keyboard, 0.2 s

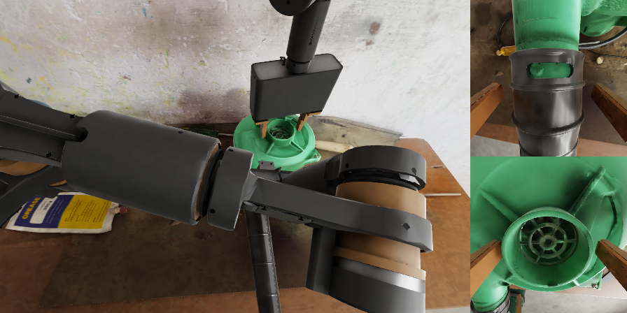R 99 357 322, 0 100 0, 98 0 22, 72. L 37 389 176, -23 91 34, 97 23 6, 72. Base. Head 0 55. Camera 541, 0 82 57, 100 0 0

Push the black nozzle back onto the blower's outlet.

R> d1 r1 s1 L> a1 r5 w1 l1 x1
